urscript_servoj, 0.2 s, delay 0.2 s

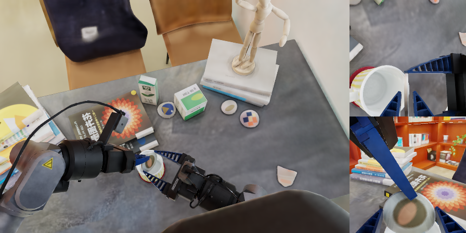R joints -4 -37 52 -99 140 17 68, 330 26 141, 67 73 -10, 74 -68 0, 59. L joints -30 45 -30 -103 -95 -65 -90, 346 47 163, 6 -71 -70, -55 -61 57, 13. Camera 141 15 902, 37 -10 -92, -26 -97 0
servoj([-0.0758, -0.6378, 0.9102, -1.7346, 2.4392, 0.2964, 1.1950]) # right
rq_move(107) # right
servoj([-0.5264, 0.7885, -0.5267, -1.7899, -1.6577, -1.1273, -1.5740]) # left
rq_move(223) # left

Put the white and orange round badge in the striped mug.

servoj([-0.0765, -0.6386, 0.9111, -1.7334, 2.4394, 0.2997, 1.1966]) # right
rq_move(112) # right
servoj([-0.5254, 0.7805, -0.5313, -1.7877, -1.6642, -1.1193, -1.5708]) # left
rq_move(255) # left
